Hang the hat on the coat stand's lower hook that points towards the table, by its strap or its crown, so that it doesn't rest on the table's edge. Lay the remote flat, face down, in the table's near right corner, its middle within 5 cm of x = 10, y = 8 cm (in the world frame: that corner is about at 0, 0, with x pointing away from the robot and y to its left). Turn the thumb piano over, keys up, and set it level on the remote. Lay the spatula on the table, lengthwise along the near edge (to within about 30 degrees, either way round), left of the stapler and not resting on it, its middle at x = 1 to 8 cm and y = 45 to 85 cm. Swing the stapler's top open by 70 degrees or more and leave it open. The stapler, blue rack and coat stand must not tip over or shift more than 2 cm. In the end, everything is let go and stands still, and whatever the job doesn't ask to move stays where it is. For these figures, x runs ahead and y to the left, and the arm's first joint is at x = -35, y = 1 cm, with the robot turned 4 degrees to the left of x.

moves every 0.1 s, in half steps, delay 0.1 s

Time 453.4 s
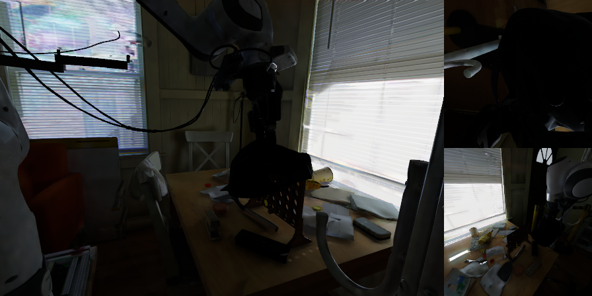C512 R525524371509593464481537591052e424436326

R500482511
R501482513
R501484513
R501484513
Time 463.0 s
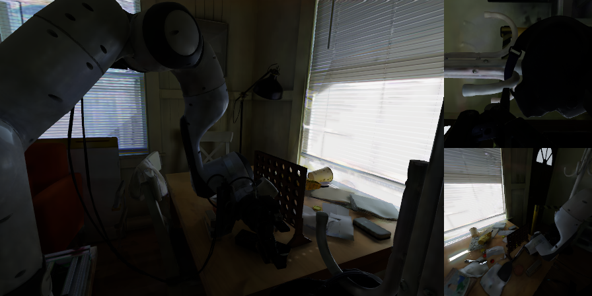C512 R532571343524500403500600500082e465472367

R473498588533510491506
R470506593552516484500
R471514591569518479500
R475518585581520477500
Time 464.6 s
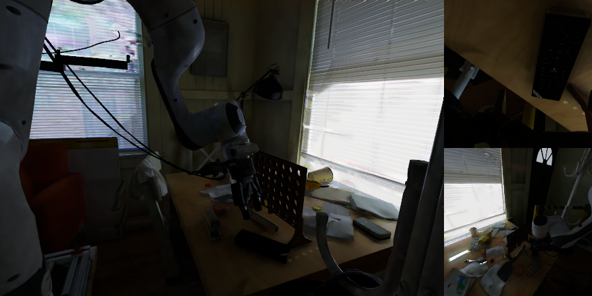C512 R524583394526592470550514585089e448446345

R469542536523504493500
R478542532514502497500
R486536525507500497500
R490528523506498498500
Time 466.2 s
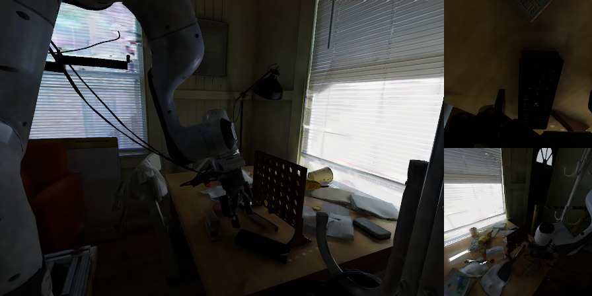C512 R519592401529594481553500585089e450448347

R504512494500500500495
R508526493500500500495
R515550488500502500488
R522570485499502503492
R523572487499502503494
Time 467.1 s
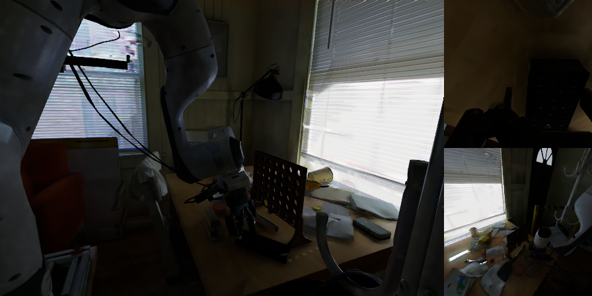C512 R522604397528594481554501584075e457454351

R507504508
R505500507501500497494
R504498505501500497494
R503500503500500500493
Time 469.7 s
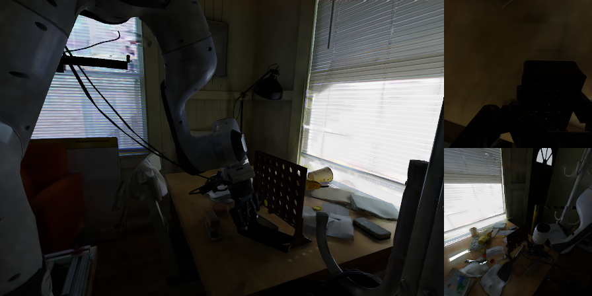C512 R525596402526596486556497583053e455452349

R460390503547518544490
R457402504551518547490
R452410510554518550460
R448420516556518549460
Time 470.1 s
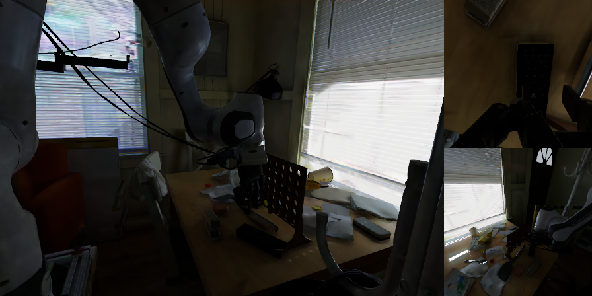C512 R523581406505599509567490574036e450445339

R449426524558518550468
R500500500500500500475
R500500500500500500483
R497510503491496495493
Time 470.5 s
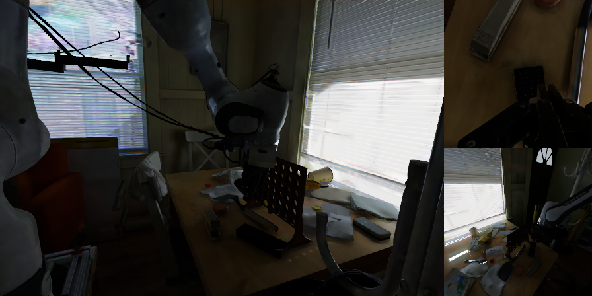C512 R521574407490595530575487565004e447443334

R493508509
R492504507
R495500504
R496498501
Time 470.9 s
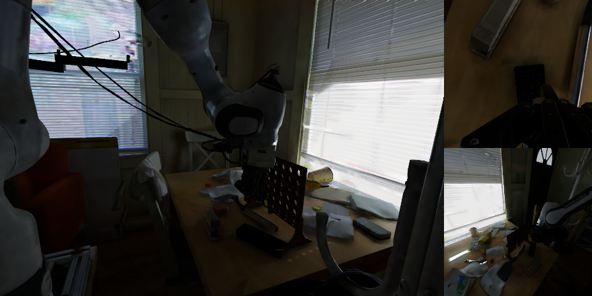C512 R521575407491596528574488566000e448443335

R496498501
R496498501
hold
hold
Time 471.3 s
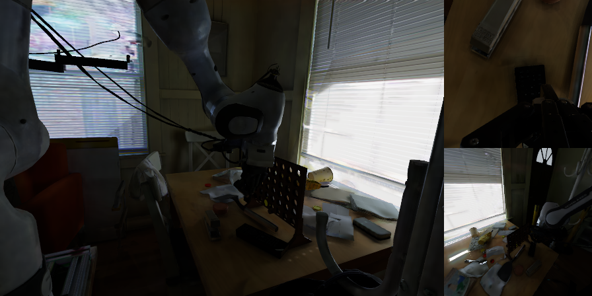C512 R520575408491596527574488566000e448443335

hold
hold
hold
R499502498494500496514
R500508500487498490510
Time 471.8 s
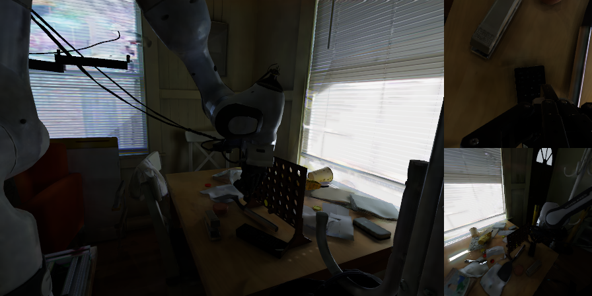C512 R520575408492596527574488566002e448443335

R498520505470496479532
R493532514457494472524
R488544520446494466540
R489550526441494461540
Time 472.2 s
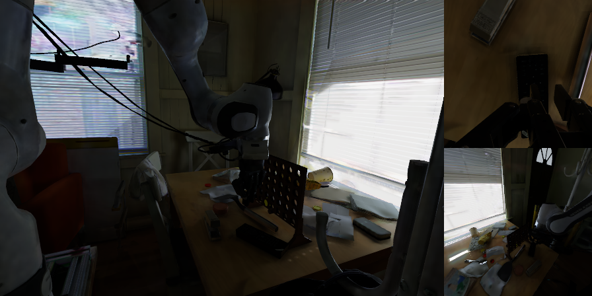C512 R521577407500599514572491569023e448444336

R497550525444494462540
R503550518446496466540
R512548508461500477538
R518548502473502487529
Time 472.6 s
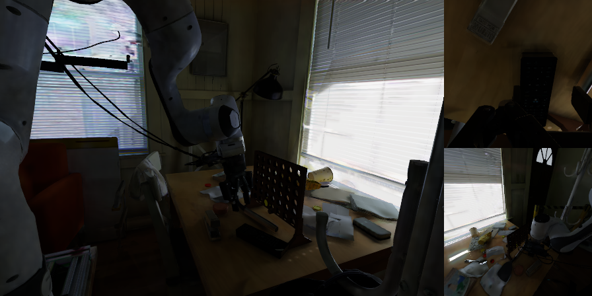C512 R517584411522596485567497574064e448447347

R519540495483502494520
R520532490488502498511
R515518490491500499500
R510508494493500498500
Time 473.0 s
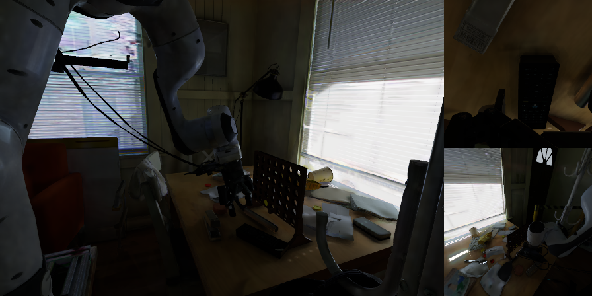C512 R519590412525594478568499574089e451451352

R507502495494500500500
R505502496494500500500
R505502496494500500500
R504504494494500500500
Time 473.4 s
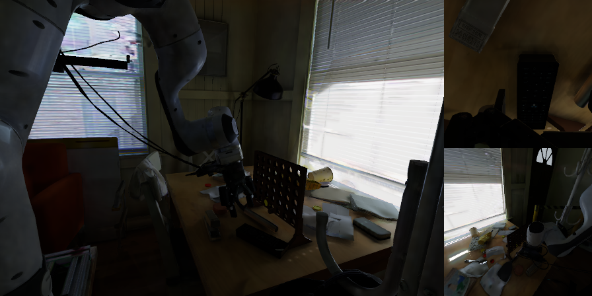C512 R519590412526594478568499574089e452451352

R502504495494500500500
R501502497
hold
hold
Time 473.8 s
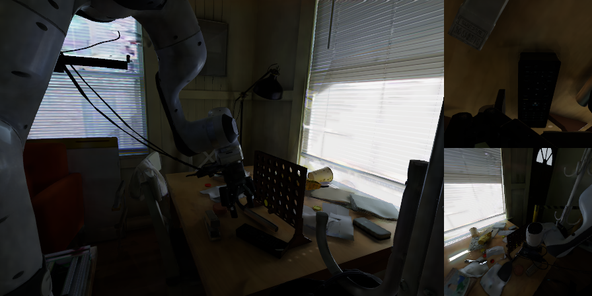C512 R520591411526593476568500574089e452452353

hold
hold
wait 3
R500516496501500502495
R505530490501500502495
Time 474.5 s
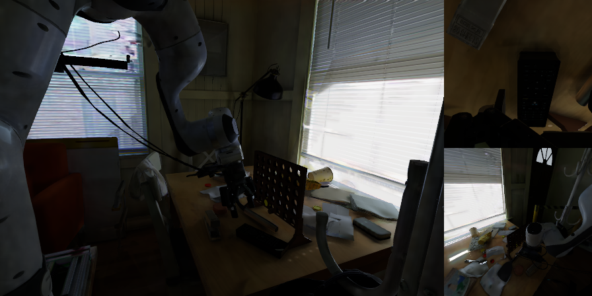C512 R520591411526593475568501573088e452452354

R512558482501500502488
R518578480503500501492
R522580485504498499494
R523574493
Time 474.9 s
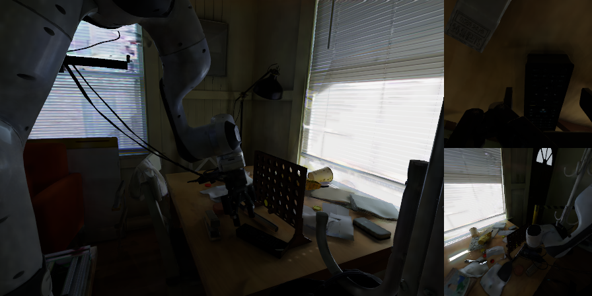C512 R521597407524593473569503573075e454454355

R520552501505498496500
R514534509505498496500
R511518513507498495500
R508508514507498495500
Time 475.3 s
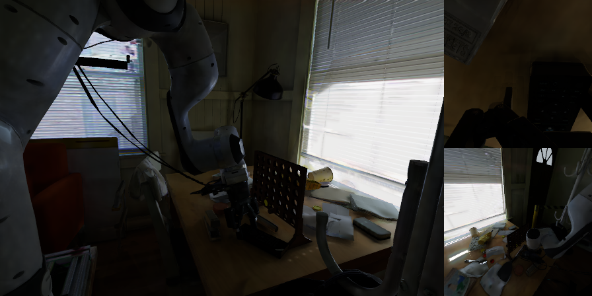C512 R523605405523593473568504573075e458458358

R507504512506500493494
R506504510504500494494
R504504509505500496493
R504504509505500496500
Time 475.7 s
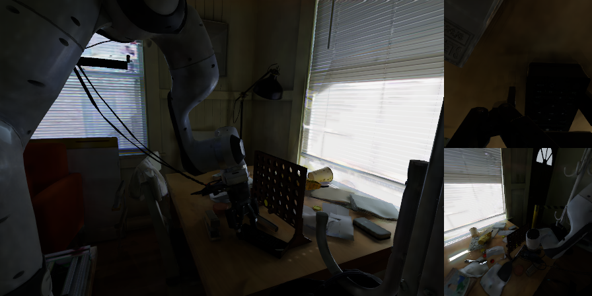C512 R523605406524593473568504573068e459459358

R503504507505500496500
R501504504
hold
hold
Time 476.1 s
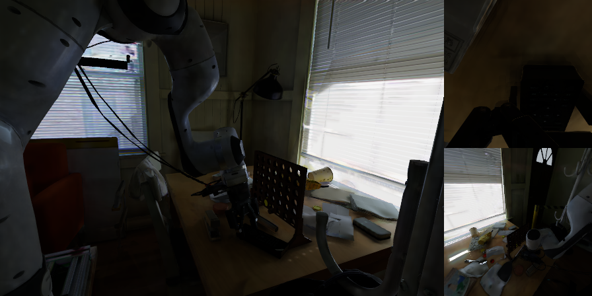C512 R524606407525593475568501573066e459459359

hold
hold
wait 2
R497498497500500500460
R497498497500500500460
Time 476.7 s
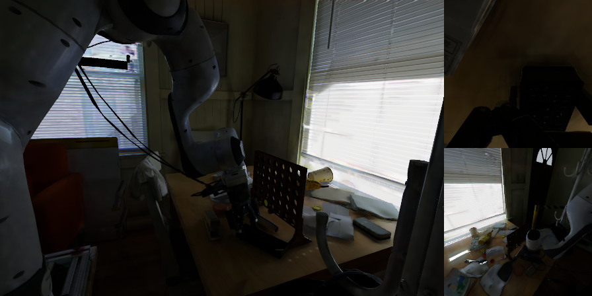C512 R524606407525593475568501573064e459459359

R499498498500500500460
R499498498500500500460
R499498498500500500460
R499498498500500500460
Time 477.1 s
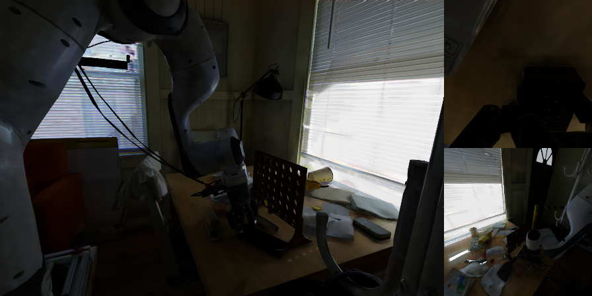C512 R524606407525593475568501573053e459459359

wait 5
R499484498
R499472498
R500436500501500502490
R499402503503500503490
R492384507516504513490
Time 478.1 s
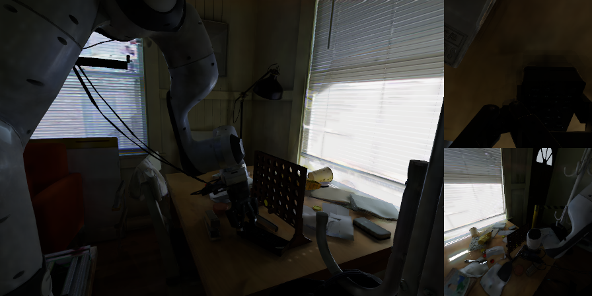C512 R524603407526594476568499573053e457457357

R482378509527508524490
R473386513540510536490
R472398515551512542490
R470408523558512544490
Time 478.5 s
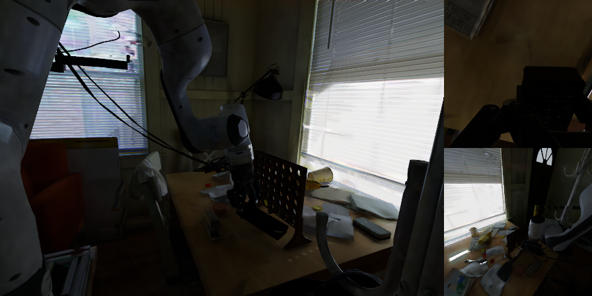C512 R523587410515598489572496569053e452450348

R472414528564512543490
R473422534566512543490
R472428539568512542490
R469436542566512543490
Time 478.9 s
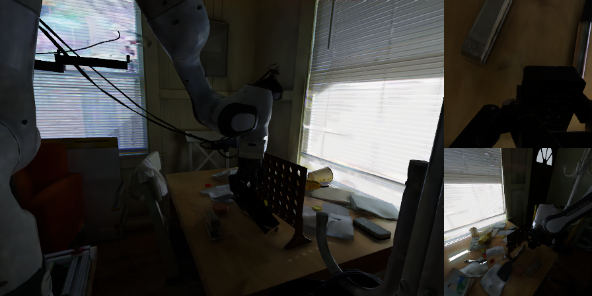C512 R520577413496599516579493561053e449445339

R468440545567512544490
R468448549569512544490
R472452554571512545490
R475456557573514544490
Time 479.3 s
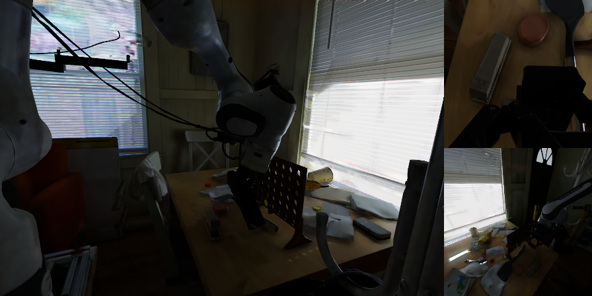C512 R515570416478584550587493550053e450444334

R480462559575514543490
R487472559574514542490
R491476559571514539490
R502494553559512528490
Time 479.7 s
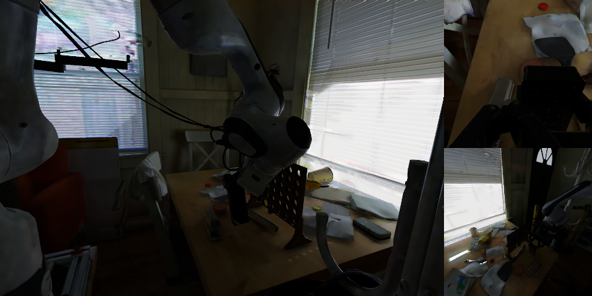C512 R510568420468559574591499541053e456447330

R508508548547510520490
R515518544535506512490
R521520541526504507490
R526510539523502504490
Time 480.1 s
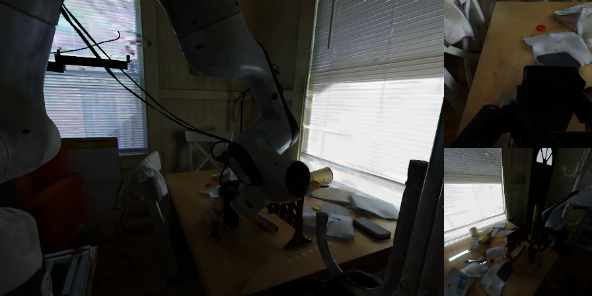C512 R507574422465543583593503537053e465453328

R532500537520504501490
R534494532517504500490
R531498529514504499490
R530498527514504499490
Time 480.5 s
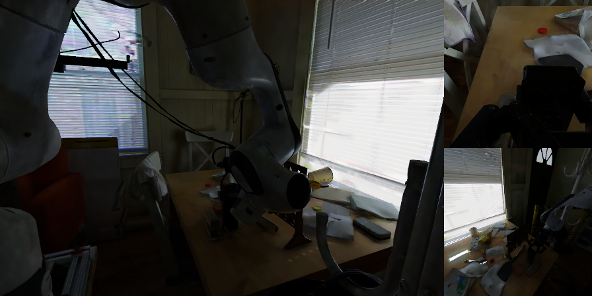C512 R507576423464540584592503538053e469456328

R529498525512504497490
R529498525512506497490
R529498525512506497490
R529498525512506497490
R529498525512506497490
R526498522510504498490
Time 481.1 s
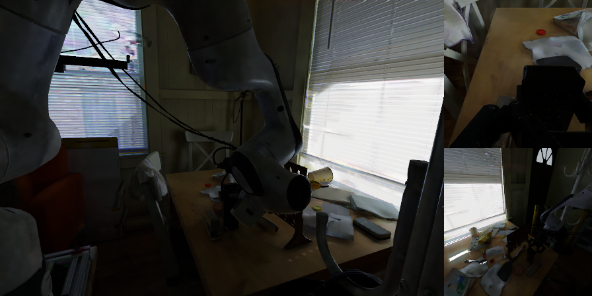C512 R508576424465539585593502538053e470456328

R519498516508502499490
R500500500500500500490
R500500500
hold
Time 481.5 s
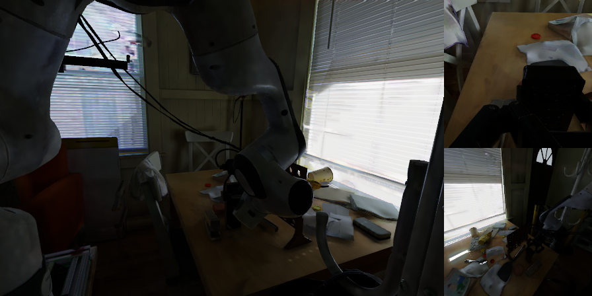C512 R510576426465536586593501537053e472458328

hold
R497500499500500500536
R497500499500500500536
R497500499500500500536
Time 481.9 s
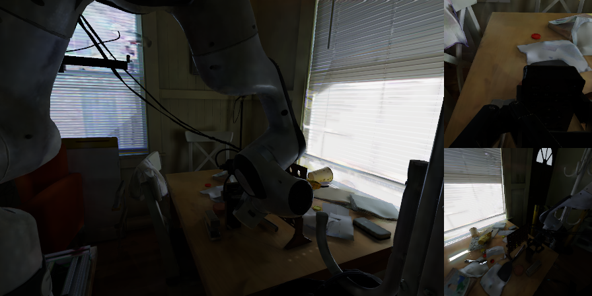C512 R510577426465536586593501537057e472458328

R499496498500500500527
R499492498500500500518
R501490497500500500509
R506484487495500498500
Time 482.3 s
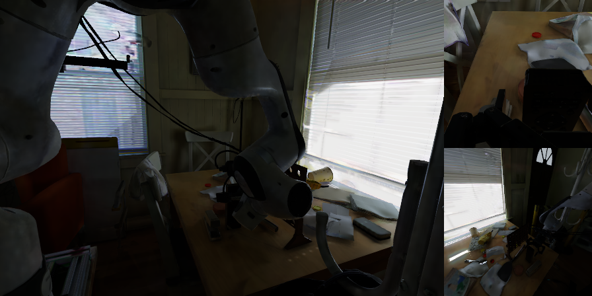C512 R509577426465536586593501537088e472458328

R511478472490500495500
R517464455477502490500
R517454440464502486500
R504448445443500482500
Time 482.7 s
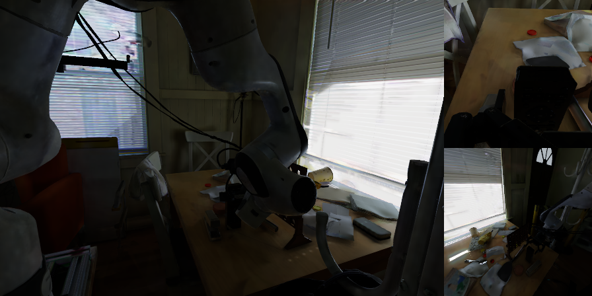C512 R512576424467539586594500535089e471457328

R491442454428498477500
R479442474416498473500
R473442485413498470500
R469454497412500468500
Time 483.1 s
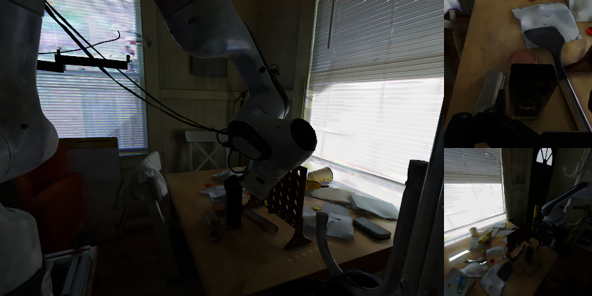C512 R516570418472564572593500536089e457447330

R471466503414504467500
R475480508417504468500
R480490510417506468500
R488498518418506468500
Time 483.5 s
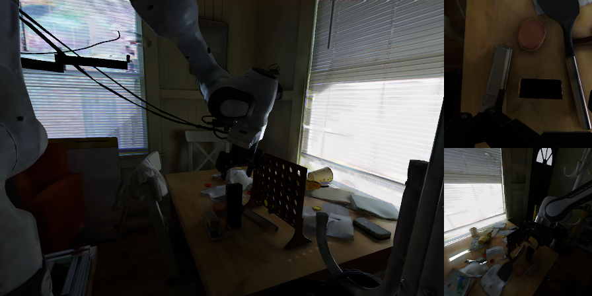C512 R511563421486594531593501538089e442441336

R494502524419506470500
R498506527419506470500
R505512530417506470500
R512522530417506470500
